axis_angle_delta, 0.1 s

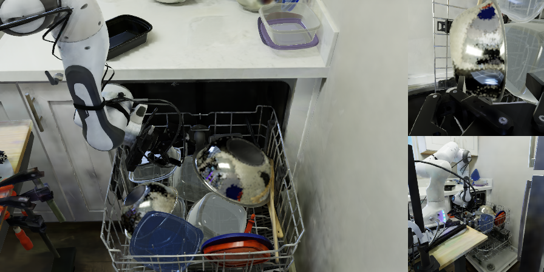R 584 233 -226, 86 -9 -51, -52 -9 -85, 88. Camera 547 -559 596, 8 72 -69, 99 -11 0

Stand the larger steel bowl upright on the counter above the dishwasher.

position: 2.6 -0.3 -1.5; rotation: -0.43 0.90 0.11 0.7
